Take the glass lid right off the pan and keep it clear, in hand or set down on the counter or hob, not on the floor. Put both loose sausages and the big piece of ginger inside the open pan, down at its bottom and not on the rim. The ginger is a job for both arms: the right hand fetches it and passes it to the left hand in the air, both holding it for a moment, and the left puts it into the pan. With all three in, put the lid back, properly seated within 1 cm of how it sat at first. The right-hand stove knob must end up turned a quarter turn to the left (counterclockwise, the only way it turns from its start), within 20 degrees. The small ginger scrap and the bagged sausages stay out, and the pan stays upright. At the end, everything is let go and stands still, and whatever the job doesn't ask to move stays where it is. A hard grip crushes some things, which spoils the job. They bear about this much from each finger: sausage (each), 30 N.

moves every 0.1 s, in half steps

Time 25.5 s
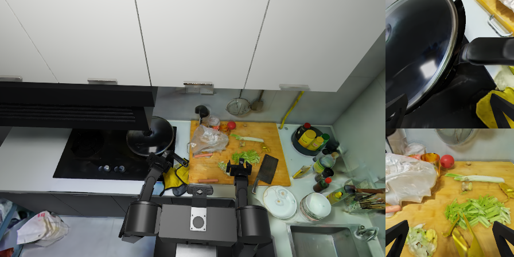C555 R574809406508538592600498492099e575805286 L455810412503562578583541464099e419799306

R514508527490504501500 L481482515502500498500
R532510556482508503500 L462468526504500494500
R550512601478512505500 L429438545517496479500
R562520622472514506500 L413424552526494464500
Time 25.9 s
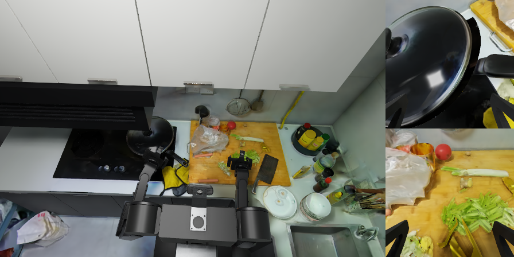C555 R578813418511552585599499488099e576804301 L449801417513555583588531465099e415796308

R572542630466516506500 L394448565527494456500
R576556630466516506500 L387472583527498448500
R569570610470514506500 L389502587515496459500
R560580590474512506500 L405518582510494467500
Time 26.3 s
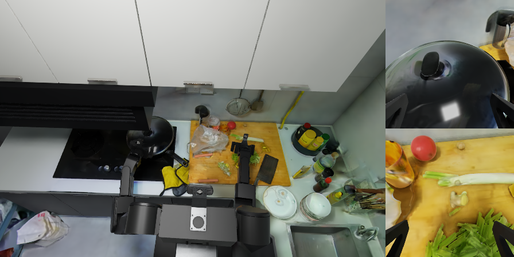C555 R588821443514567573598500481099e579796329 L432793432530530591594506467099e408792313

R546578557482508503500 L454522565503498478500
R534566534488506503500 L477524554496496494500
R527538510492504500500 L494508528
R520518499494504500500 L503504510
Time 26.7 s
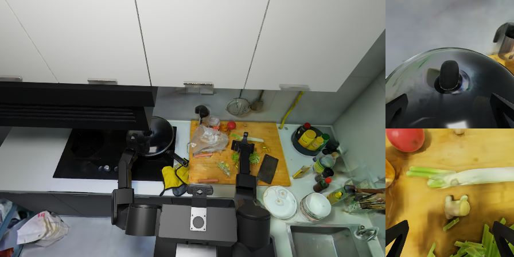C555 R591832449515573567598500479099e580791339 L427794441530527592595500469099e408790320

R520494503 L504508500
R518490505 L502508500
R518490505 L502508500
R518490505 L502506500
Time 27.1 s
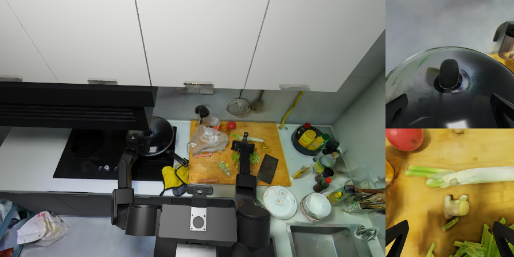C555 R591832449515573567598500479099e580791339 L427795441530528591595500469099e408790320

R516492503
R510496501
R504500500
hold
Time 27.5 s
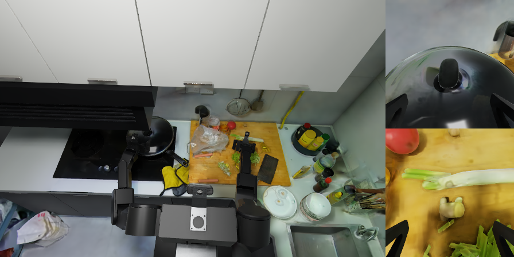C555 R593832449516573567597500478099e581790340 L427795441530528591595500469099e408790321

hold
hold
R505516512492492502467 L508506526500504500460
R509534523482484503467 L515514549500508500460
R516538525484490501482 L516510563500504498473
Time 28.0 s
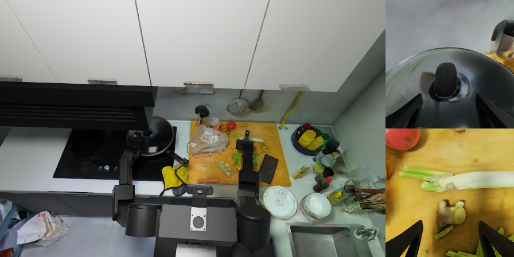C555 R595834453511576564599500483065e584785345 L429797446533527590594501466059e409789326

R509542519488496501500 L514508557500502498493
R490552505490496503500 L517510543
R490552499490496501500 L518510533
R492532497494496500500 L511504519
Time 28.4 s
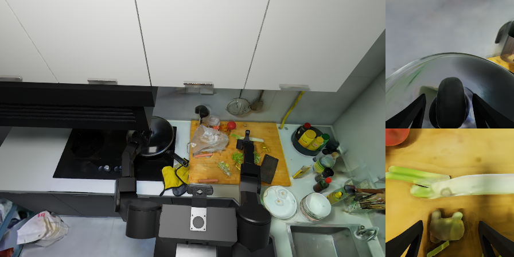C555 R596841456509578561599501484065e586778352 L431798454534527590594500465055e410786334

R494514496 L508500507
R496504498 L506500502
R496504498 L506498502
R496504498 L506498502
R496504498 L506498502
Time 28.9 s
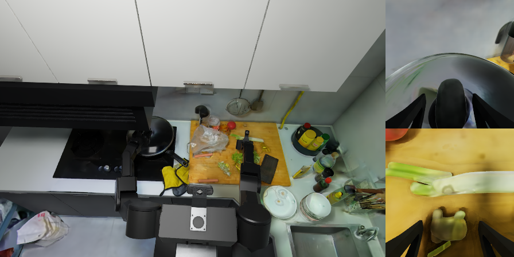C555 R595841456509579561599501485065e586778353 L431798455534528590594500465055e411786335

R498502498 L506498502
L502498502
hold
hold
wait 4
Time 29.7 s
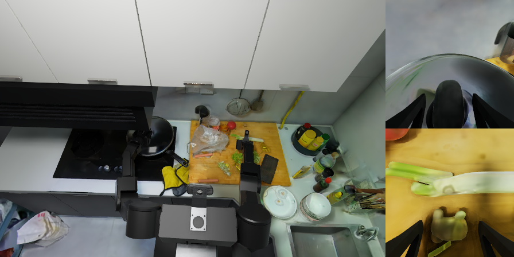C555 R595841456509579561599500485065e586777353 L432798455534527590594500465055e411786335

R498500502500500500460 L500500500500500500460
R498502500500500500460 L500498500500500500460
R498502500500500500460 L500500500500500500460
R498502500500500500464 L500498500500500500469
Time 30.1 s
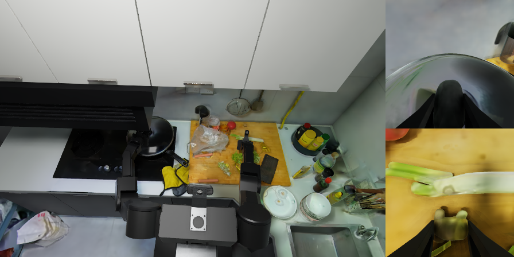C555 R595841456509579561599500485038e586778353 L432798455534527590594500465032e411786335

R498502500500500500464 L500500500500500500469
R498504498500500500464 L500498500500500500469
R497474486 L502496502
R497442476 L502490506
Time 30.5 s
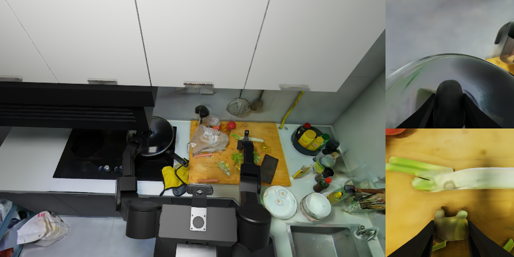C555 R595840453509582557599499486038e585779351 L432798455534528590594500465032e411786335

R501428482508500500490 L502484508
R503422492510502501490 L504478508
R508440503510504501490 L504472506
R509462509512502499490 L504466506
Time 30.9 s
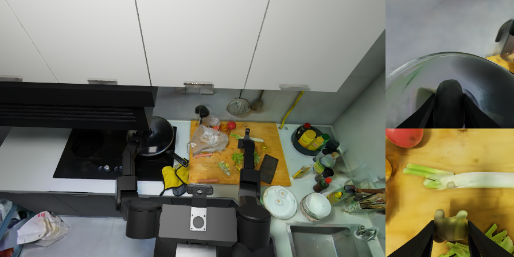C555 R594830451509580559599499487038e585785345 L432798455534531589594500465032e411786336

R508492500 L504452504506500498490
R506498496 L506440502508502498490
R508496496 L504436504510502497490
R508494498 L502434504512500497490
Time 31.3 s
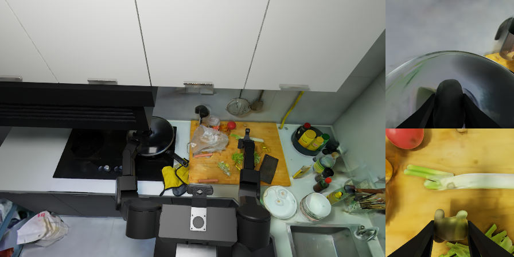C555 R594830451509579560599499486038e585786344 L432797455534534588594499465032e411786336

R508496500 L502436506512500497490
R506498500 L500442506514500497490
L496448506514500497490
L496450506512500497490
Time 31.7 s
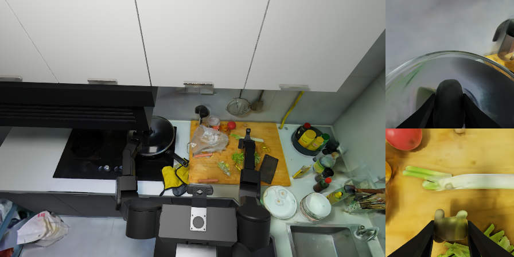C555 R594829451509579561599499486038e585786344 L433796454534534588593499464032e411786336

L494452506512500497490
L496452506512500497490
L496458506510500497490
L498472506506500500490
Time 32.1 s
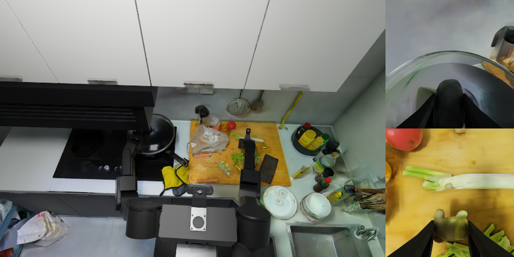C555 R594829451509579561599499486038e585786344 L433792455535530589593499464032e411786336

L496482506
L496486504
L496490502
L496496500
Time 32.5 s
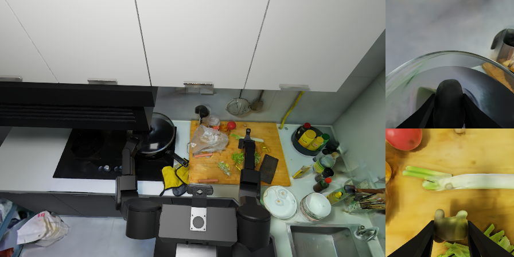C555 R594829451509579561599499486038e585786344 L433790455535529589593500464032e411786336

L496498500
L496498500
hold
hold
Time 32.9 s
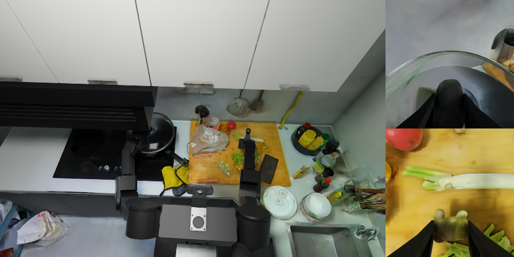C555 R594829451509579561599499486038e585786343 L433790455534529589593500464032e411785336

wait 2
R491474487502496500490 L493500488
R482450475502490498490 L487502479
R464422464515470489490 L478506465
R449404459523454483490 L473522456
